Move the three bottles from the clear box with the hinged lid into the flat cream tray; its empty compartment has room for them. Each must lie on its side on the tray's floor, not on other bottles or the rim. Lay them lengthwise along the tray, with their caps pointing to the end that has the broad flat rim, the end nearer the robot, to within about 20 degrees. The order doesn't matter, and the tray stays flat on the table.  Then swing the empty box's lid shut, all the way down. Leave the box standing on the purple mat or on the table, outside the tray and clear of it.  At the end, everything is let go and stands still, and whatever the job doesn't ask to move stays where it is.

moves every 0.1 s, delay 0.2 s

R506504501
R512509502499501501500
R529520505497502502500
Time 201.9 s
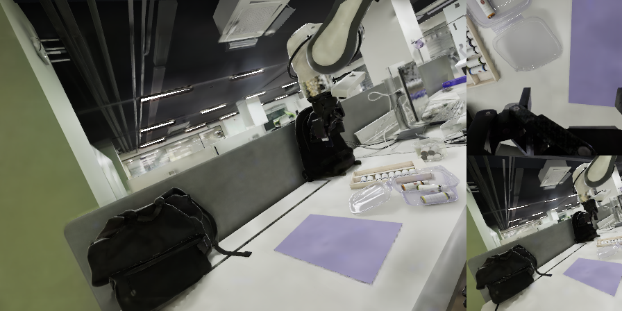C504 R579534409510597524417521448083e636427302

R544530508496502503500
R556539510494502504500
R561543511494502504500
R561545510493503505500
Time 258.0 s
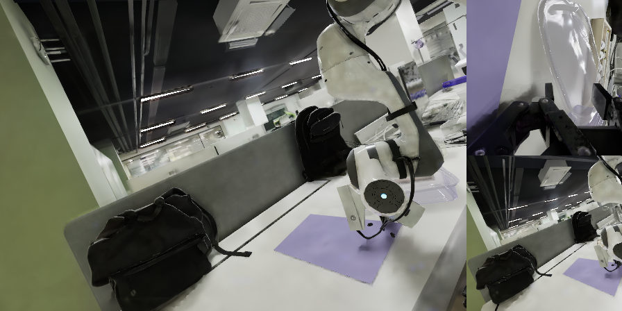C504 R599601421539548579525412541041e602454364

R504481501524508506500
R503480498528509511500
R505479495530511517500
R509478493530513521500
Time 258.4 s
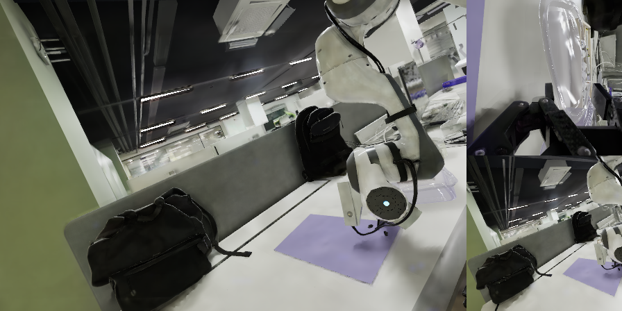C504 R599596425541536584533409523041e600455364

R512476492529513525500
R514474493528513527500
R515472492525512529500
R517469491523512530500
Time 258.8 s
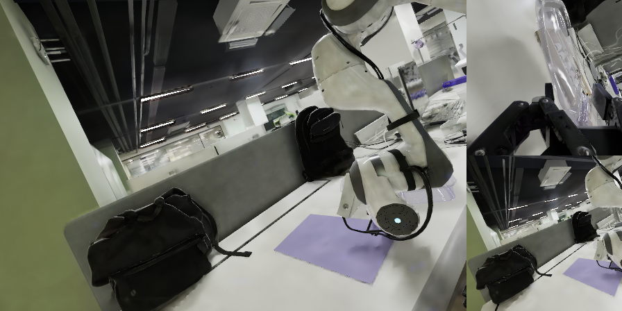C504 R600590425542522588558419493041e597458364

R520465488520513532500e511471477
R523458486518513534500e520460468
R527454483515514536500
R531453480511515538500
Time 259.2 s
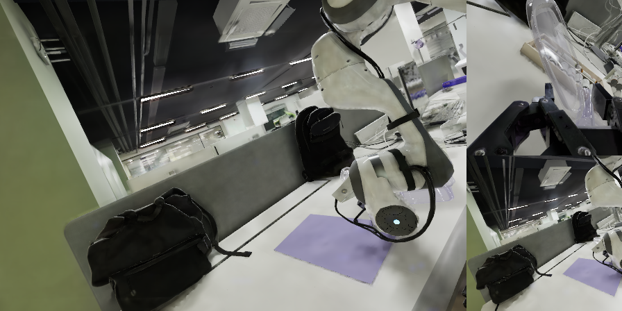C504 R601587425544518588578444473041e596457364

R537456476509517539500
R541460473509518539500
R545469469510519539500
R546478466510520539500
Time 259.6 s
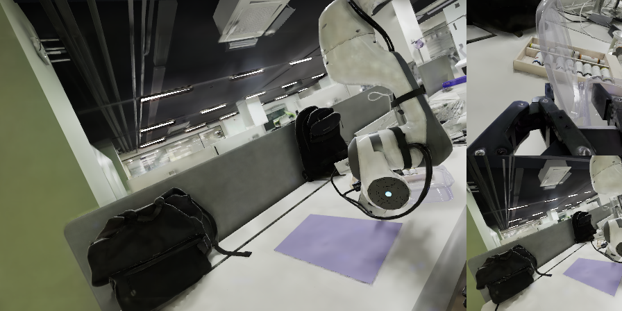C504 R605579423546525585589484457041e604446356

R546488466511522538500
R545495468512523536500
R543501472514523534500
R541507475515522533500
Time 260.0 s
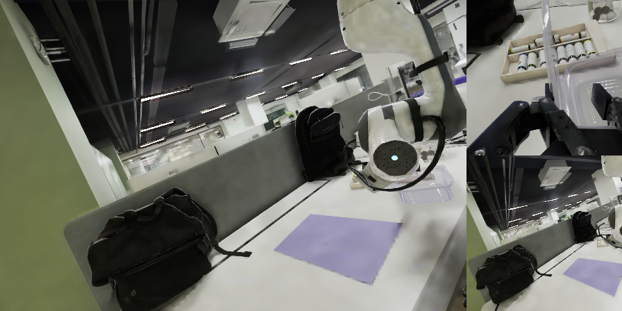C504 R616575416548540578573530439041e615435343

R537512479516521531500
R535515481517520528500
R530516483516518525500
R527519485515517522500
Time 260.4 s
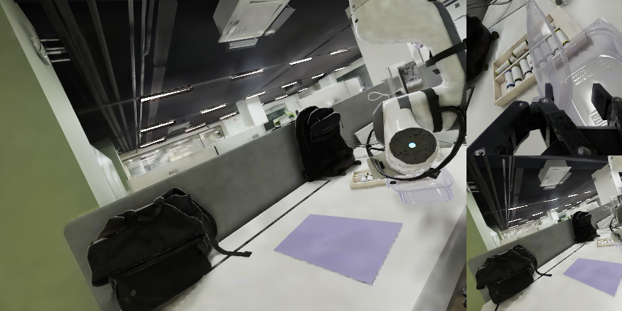C504 R625578411549546574546558433041e619433341

R522517488511513516500
R519514491508510510500
R516508494505506504500
R513504496503503501500
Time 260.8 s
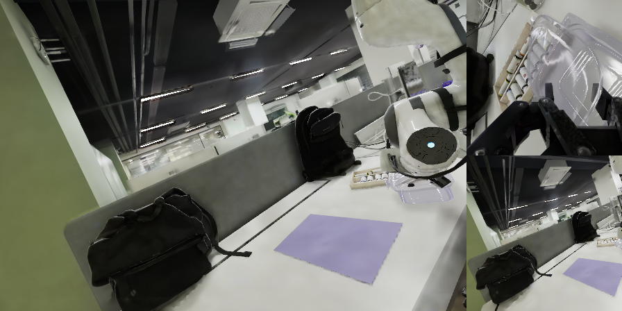C504 R631583407549549572514578438041e620434344

R511501498
R510499499
R510498498
R510498498501501498500
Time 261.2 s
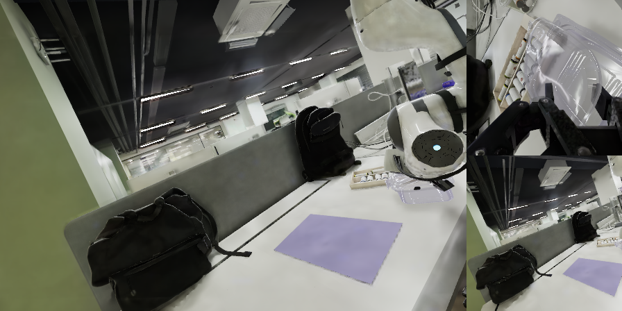C504 R632585406549549572509580440041e619436347

R509499498
R506500497
R503500497
R500500498
